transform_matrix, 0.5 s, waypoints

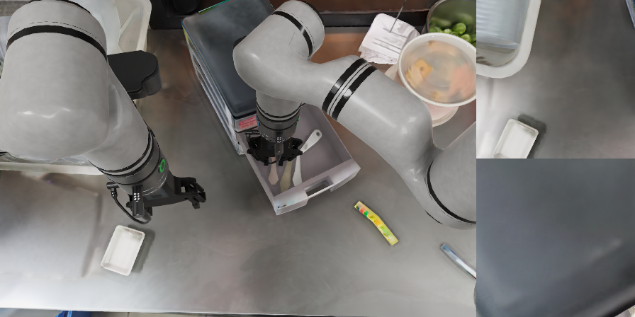R 392 -24 71, 0 0 -100, -2 -100 0, 18. L 277 124 193, 0 0 -100, 18 -98 0, 61. Camera 147 -3 713, 36 6 -93, 3 -100 -5
right matrix: 1.000 -0.018 0.005 0.392 -0.018 -1.000 0.001 -0.024 0.005 -0.001 -1.000 0.071; gripper: 0.018
left matrix: 0.984 0.176 -0.002 0.277 0.176 -0.984 0.000 0.124 -0.002 0.000 -1.000 0.193; gripper: 0.061

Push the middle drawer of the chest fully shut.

right matrix: 0.997 0.056 0.055 0.378 0.055 -0.998 0.011 -0.036 0.055 -0.008 -0.998 0.136; gripper: 0.058
left matrix: 0.984 0.177 -0.001 0.277 0.177 -0.984 0.000 0.124 -0.001 0.000 -1.000 0.193; gripper: 0.062
